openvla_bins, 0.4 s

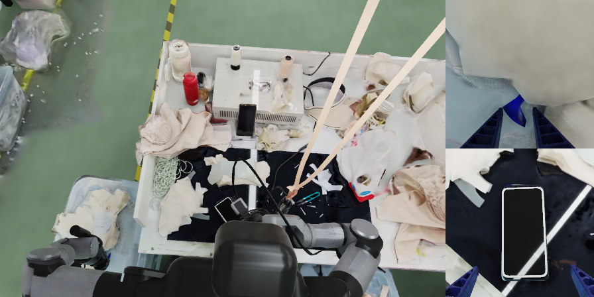R 68 262 1190, -31 1 95, 80 -53 26, 91. L -479 446 1349, -1 43 90, -55 -76 36, 33. Camera 1307, 1 -43 -90

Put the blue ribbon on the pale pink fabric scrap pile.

128 128 128 128 128 128 228 128 128 126 128 128 128 71
